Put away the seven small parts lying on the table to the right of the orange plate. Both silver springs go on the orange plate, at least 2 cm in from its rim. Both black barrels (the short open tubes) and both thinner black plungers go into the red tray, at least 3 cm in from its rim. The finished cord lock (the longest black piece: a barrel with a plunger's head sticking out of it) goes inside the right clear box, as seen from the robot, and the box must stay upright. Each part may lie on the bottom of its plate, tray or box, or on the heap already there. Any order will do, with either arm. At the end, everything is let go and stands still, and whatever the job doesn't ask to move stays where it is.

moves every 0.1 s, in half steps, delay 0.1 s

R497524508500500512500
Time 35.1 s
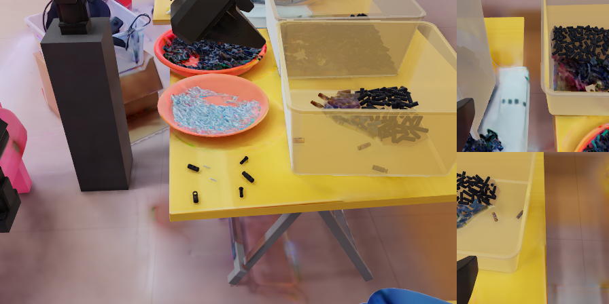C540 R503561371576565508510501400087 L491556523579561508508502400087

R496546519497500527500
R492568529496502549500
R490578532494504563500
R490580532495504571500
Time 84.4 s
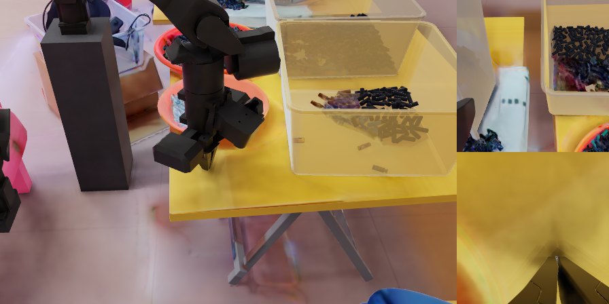C540 R487630391500600500451500413000 L491556523579561508508502400086

R498496502
hold
R500490500
R500482498
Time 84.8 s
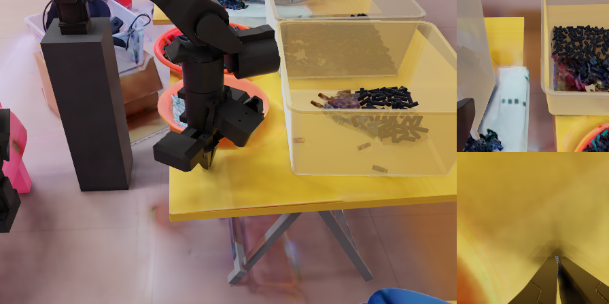C540 R487629391501600500451501413000 L491556523579561508508502400086

R500470500
R500464500
R500468500
R498478500
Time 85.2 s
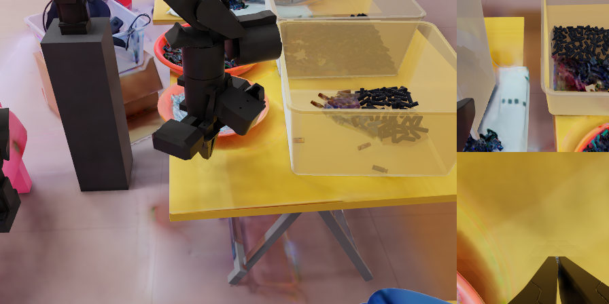C540 R487623391501600500451500413000 L491556523579561508508502400086

R500490500
R502494502
hold
hold
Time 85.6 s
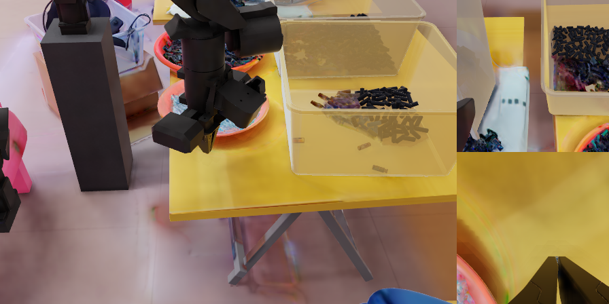C540 R487621391501600500451501413000 L491556523579561508508502400086

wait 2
R497482525
R494462549
R490466594501500504500
R486484623499500506500
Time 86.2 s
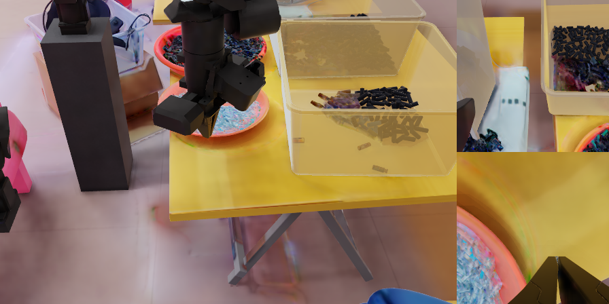C540 R487616400500600500451500413000 L491556523579561508508502400086

R486510629
R485526621499500504500
R491538584
R495538553
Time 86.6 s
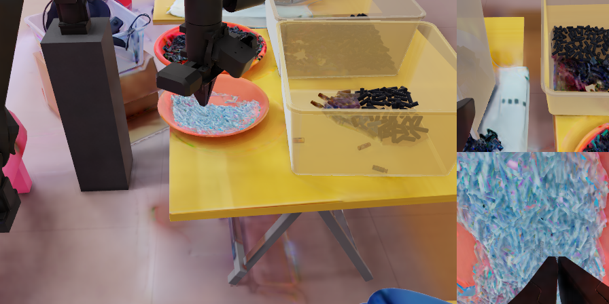C540 R484620422497600498451497413000 L491556523579561508508502400086

R499522520500502500510
R501506508500502500510
R500498502500500500507
hold
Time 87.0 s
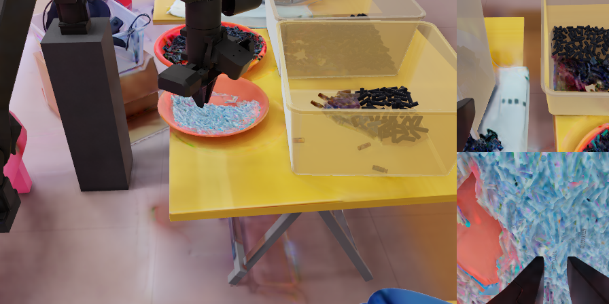C540 R484623427497600498451497413011 L491556523579561508508502400086

hold
hold
R500476498500500500505
R498450498500500500505
R489424491500500500535
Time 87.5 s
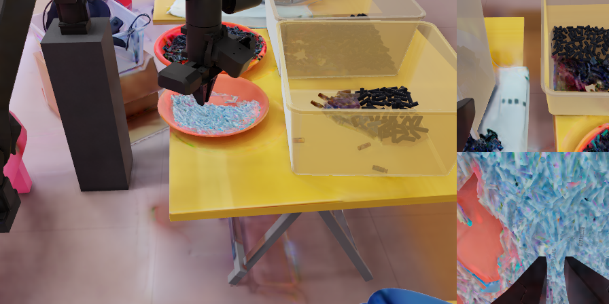C540 R484621427497600498451497413012 L491556523579561508508502400086

R480414482500500500532
R477432479500500500519
R480452482
R489480491
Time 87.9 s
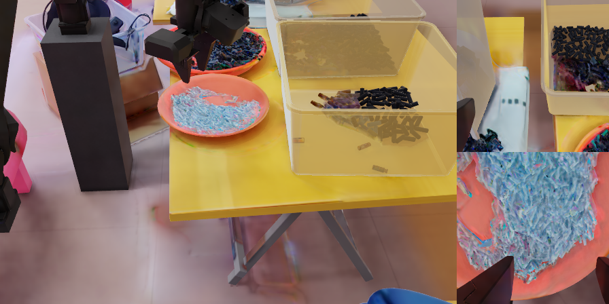C540 R480606424497600498451497413046 L491556523579561508508502400086

R496492497
hold
hold
hold
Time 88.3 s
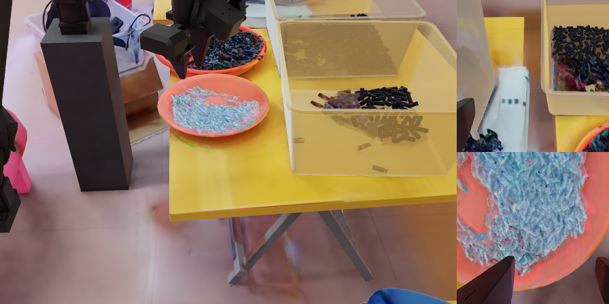C540 R480605423496600498451497413045 L491556523579561508508502400086

hold
hold
hold
hold
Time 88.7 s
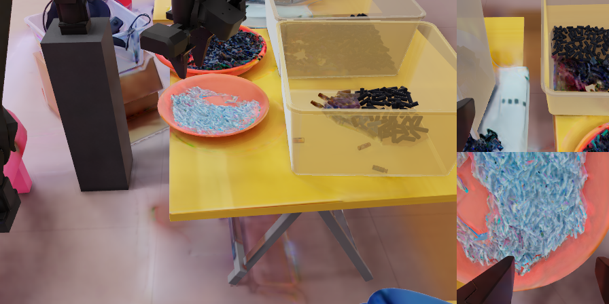C540 R480605423496600498451497413045 L491556523579561508508502400086

hold
hold
hold
hold
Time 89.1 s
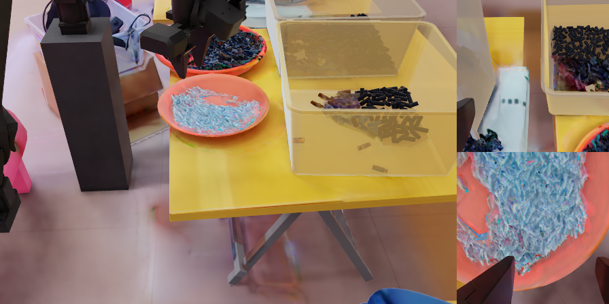C540 R480604423497600498451497413045 L491556523579561508508502400086

hold
hold
hold
hold
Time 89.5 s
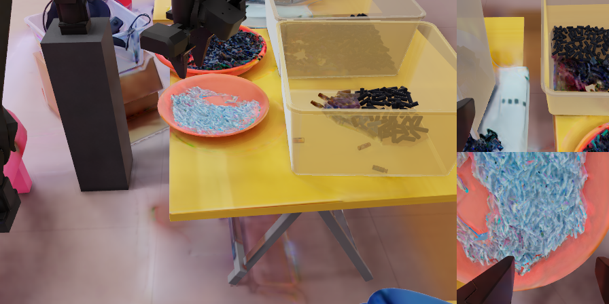C540 R480604423497600498451497413045 L491556523579561508508502400086

done
